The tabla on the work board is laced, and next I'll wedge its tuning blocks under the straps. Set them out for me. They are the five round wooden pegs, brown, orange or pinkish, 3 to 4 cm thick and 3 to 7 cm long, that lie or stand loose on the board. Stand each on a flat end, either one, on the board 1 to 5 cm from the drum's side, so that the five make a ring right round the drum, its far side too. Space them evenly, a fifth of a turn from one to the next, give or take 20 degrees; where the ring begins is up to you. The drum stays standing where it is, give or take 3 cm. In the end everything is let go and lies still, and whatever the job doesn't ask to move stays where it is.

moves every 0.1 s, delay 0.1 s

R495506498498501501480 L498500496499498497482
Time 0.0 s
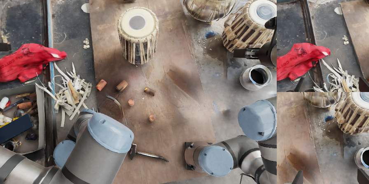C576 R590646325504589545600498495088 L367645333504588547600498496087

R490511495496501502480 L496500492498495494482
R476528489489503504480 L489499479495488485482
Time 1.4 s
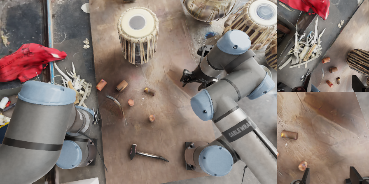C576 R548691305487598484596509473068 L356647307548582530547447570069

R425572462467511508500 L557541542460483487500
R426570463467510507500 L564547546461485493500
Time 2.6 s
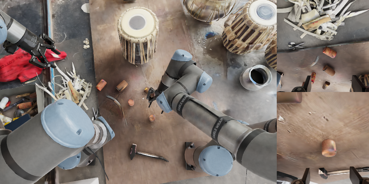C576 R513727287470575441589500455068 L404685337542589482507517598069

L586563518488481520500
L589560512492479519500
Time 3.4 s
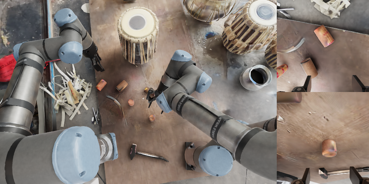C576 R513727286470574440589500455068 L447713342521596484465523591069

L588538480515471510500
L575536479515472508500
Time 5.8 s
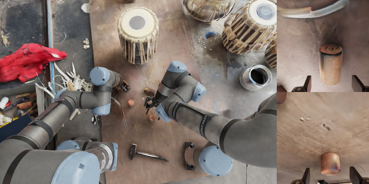C576 R510741280469574441589501455068 L470740328524595522431500572069

R499508494499500499495 L493513493506500494500
R500505496499500499488 L496508495503500497495
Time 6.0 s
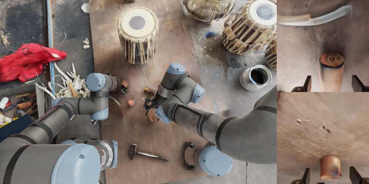C576 R510743279470574441589500455068 L469743327527593526431500572069

R500503497500500500488 L498504497502500498495
R500503498500500500483 L499502499501500499488
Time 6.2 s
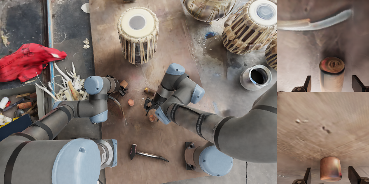C576 R510744278470574440589500455063 L468744326529592527431500572069

R500502498500500500484 L499501500500500499488
R500501499500500500460 L499501500500500500484
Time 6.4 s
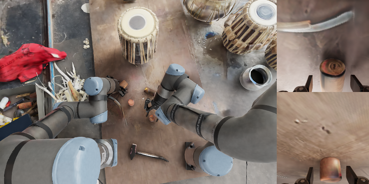C576 R510744278470574440589500455056 L468745326529592528431500572065

R500501499500500500460 L500501500500500500485
R500500500500500500460 L500501500500500500460
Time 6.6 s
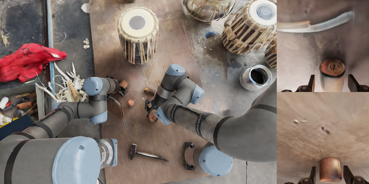C576 R510744278470574440589500455048 L468745326529591528431500572058

R500500500500500500460 L500501500500500500460
R500500501500500500466 L500500501500500500460
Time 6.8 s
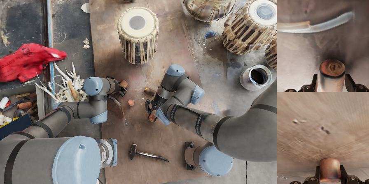C576 R510744278470574440589500455035 L468745326529592528431500572049

R500500501500500500466 L500500500500500500460
R500500501500500500466 L500500500500500500461
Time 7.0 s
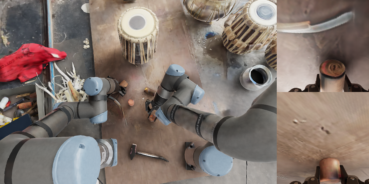C576 R510744278470574440589500455035 L468745326529591528431500572039

L500500500500500500461
R500497501 L502498502500500500461
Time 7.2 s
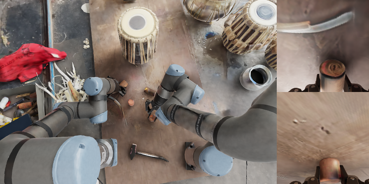C576 R510744278470574440589500455035 L468745326529591528431500572039

R500494501 L504496504
R501480503 L510486512499499500490
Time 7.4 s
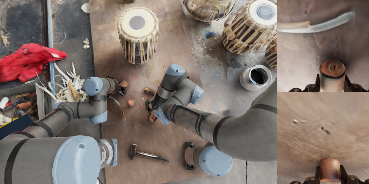C576 R510744278470574440589500455035 L468745326529591528431500572039

R501466506500501500490 L517477521
R507459528501508500490 L510470537492492498490
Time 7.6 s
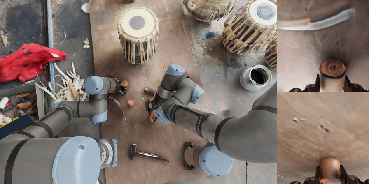C576 R510743278470574440589500455035 L469744327529592527431501572039

R513455549501514500490 L502466550485485496490
R518464573502521500490 L485470558477477493490
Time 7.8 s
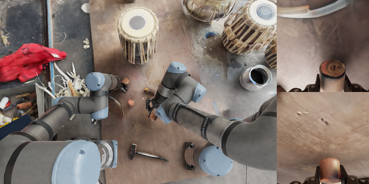C576 R510738280469574441588500453035 L471741331529592526429502571039

R523474589502526499490 L471475561471472492490
R525484600502529499490 L461480562467468490490
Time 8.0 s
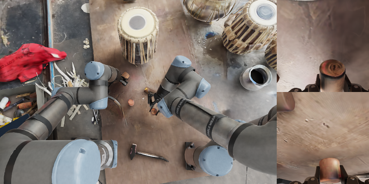C576 R512733288464575444584500446035 L470737337529593521424510564039

R526491606502530499490 L455484562465466490490
R526494609502531499490 L456485564463465490490
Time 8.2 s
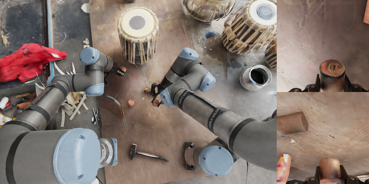C576 R515731299458575449578500437035 L465735345531594512417521551039

R525496611502531499490 L458486565463464491490
R526497612502530499490 L466487570462464491490
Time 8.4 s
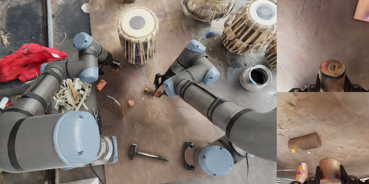C576 R518730312453576455569500428035 L460733352534594502412531535039

R527498612501530499490 L473487573462464491490
R529500611501530499490 L483490579462465491490
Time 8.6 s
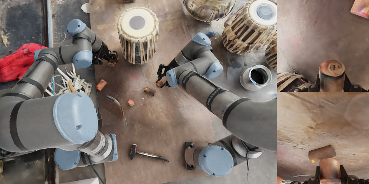C576 R520730325448576462559500419035 L456732361538592493409539516039

R531502611501530499490 L491493583462465491490
R528504611501530500490 L502497586462466491490
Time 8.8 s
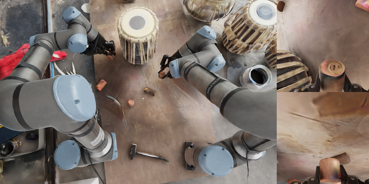C576 R523730339444577469549500413035 L453730370543589485410543496039

R525505612501530500490 L510500588462466491490
R514504612501531501490 L521501584461466491490
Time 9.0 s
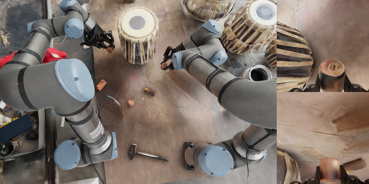C576 R527730352441577477537501407035 L453730380550584478414545476039

R503503612500532502490 L530502580460467491490
R490506608499532503490 L541500571457467491490
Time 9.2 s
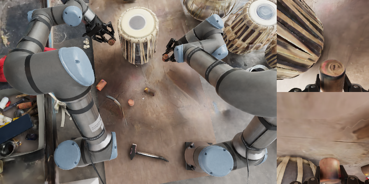C576 R529731365438577485525501403035 L455730391556578472420543457039

R480509604499532504490 L550499563456468490490
R477519584499526504490 L558499552454468490490
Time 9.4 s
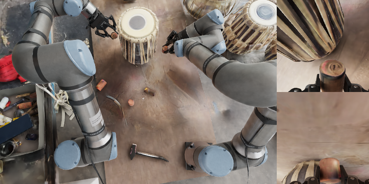C576 R528732379436576493512501401035 L459730400564570468429537440039

R477528564499521503490 L563500544453469490490
R481532541499514502490 L559510532458473491490
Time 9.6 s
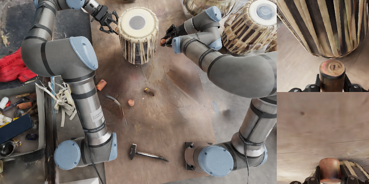C576 R525734390434575500500500400035 L465730406571561464439527425039

R486533524500509501490 L554520523464477492490
R491528513500505501490 L541526513474484494490
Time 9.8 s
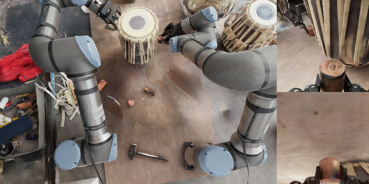C576 R523737395434575504493500400035 L473731411578551463450514415039

R495523507 L529529506483489496490
R497517504 L518526503491494498490
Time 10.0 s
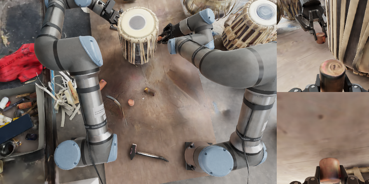C576 R521741397433574506491500400035 L478734413582544464457505410039

R499512502 L511522501495497499490
R499507501 L506517500
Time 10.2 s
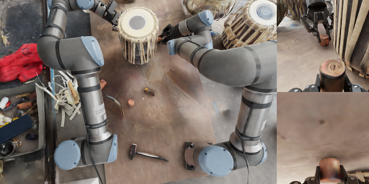C576 R521743398433574507490500401035 L481737413584541464460501408039

R499504501 L504512499
L502508499
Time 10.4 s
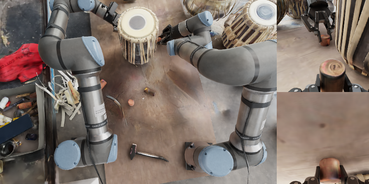C576 R521745398433574507490500401035 L481739413584541464461500408039

L502505499
L501503499
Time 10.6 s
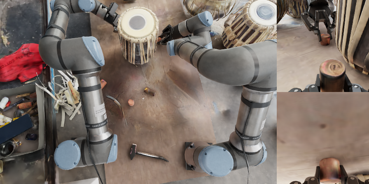C576 R521745398433574507490500401035 L482740413584541464461500408039

L501502500
hold
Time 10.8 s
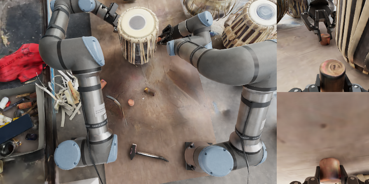C576 R521745398433574507490500401035 L482740413584540464461500408039

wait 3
R500500500500500500520 L501501499500500500518
R500500500500500500520 L501501499500500500518
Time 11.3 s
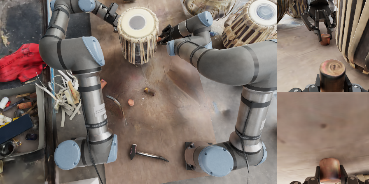C576 R521745398433574507490500401035 L482740413584540464461500408039

R500500500500500500520 L501501499500500500518
R500500500500500500520 L501501499500500500518
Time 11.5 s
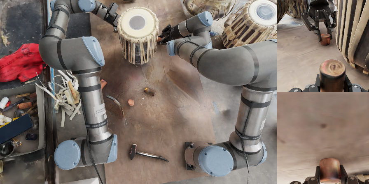C576 R521745398433574507490500401036 L482741413584540464461500408041

R502497500500500500517 L498498500500500500512
R504493499 L495495502
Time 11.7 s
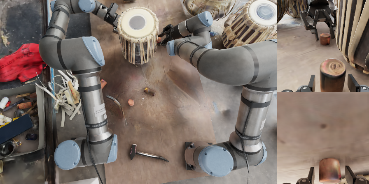C576 R521745398433574507490500401054 L482741413584540464461500408057

R512478496 L482482505501501500500
R520462492 L468471508502502501500
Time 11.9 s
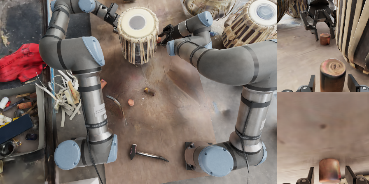C576 R521745398433574507490500401054 L482741413584540464461500408057

R523454468500498499510 L452467493512510504509
R523450446500496499510 L440467477520518506509
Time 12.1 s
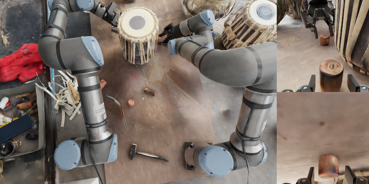C576 R523741397433574507490500401054 L478738414584541464460500408056

R515459421500494498510 L438475457529526509509
R506469404499493498510 L439484442535532511509
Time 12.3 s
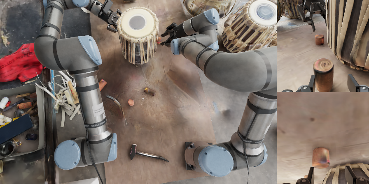C576 R526735392433574506491500400058 L472734412581545462455506411060

R494476394499491498500 L443492432538536512500
R485481389499490499500 L447496427539538512500
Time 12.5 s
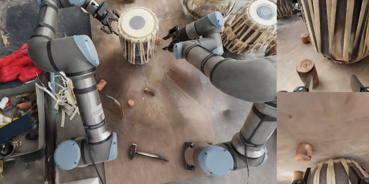C576 R527731381434575504494499400065 L465732405574554459444515419065

R474482390500488499500 L452498425539540512500
R465482391500487500500 L455498424538542513500
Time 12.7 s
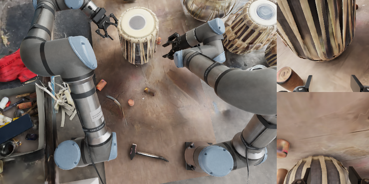C576 R525729368434575500498499400065 L458732397564564458431524432065

R455483394500486500500 L463497423537543513500
R448483397500486501500 L470497423537543513500
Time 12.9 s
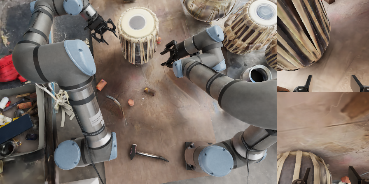C576 R521726355434575497503499400065 L453732387553574459419530449065

R443483400500485501500 L480496422536543512500
R440483401500485501500 L486496422535543512500
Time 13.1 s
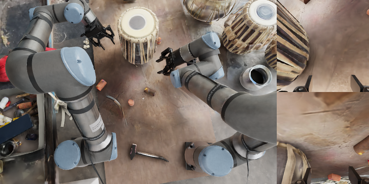C576 R515724342435575493509499400065 L449731378542583463410532470065

R439483403501485501500 L491495423534544512500
R439483405501485501500 L493494425534544513500
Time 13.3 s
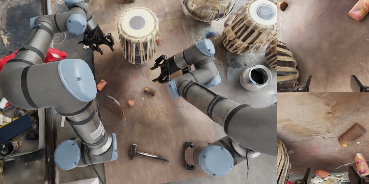C576 R508722330435575489516499401065 L447731369532590469405530491065

R444490416501486501500 L495494427534543513500
R449496426501487501500 L495495430533543513500
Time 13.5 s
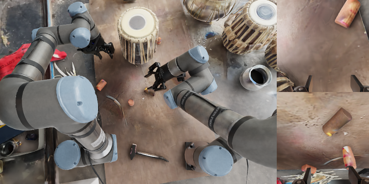C576 R500720319435575485522499402065 L447730360522595477404525512065

R461504446501491501500 L494499437530538512500
R472510464501494501500 L492503444526533511500
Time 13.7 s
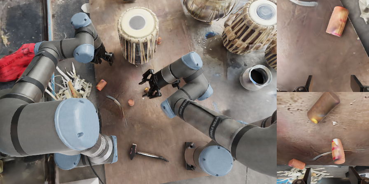C576 R494720310436574481527499404065 L446730351514598487407517532065

R483509479500497500500 L492508457519524508500
R490508489 L491511468513517506500
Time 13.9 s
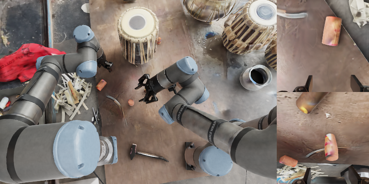C576 R490721305436574480530500405064 L445730344508600497412509547065

R495505494 L493509479508510504500
R498503497 L495506488504505502500
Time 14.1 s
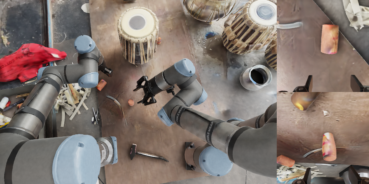C576 R488722303436574479531500405064 L445731340505600503416503554065

L497503494502503501500
L498501497
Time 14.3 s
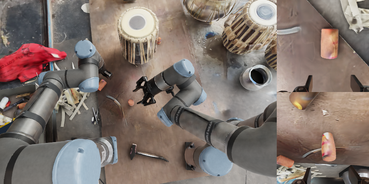C576 R488722303436574479531500405064 L444732338505600505418501557065

hold
hold
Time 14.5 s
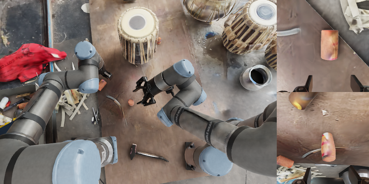C576 R488722302437574479531499405064 L444733338504600505418501557065

hold
hold
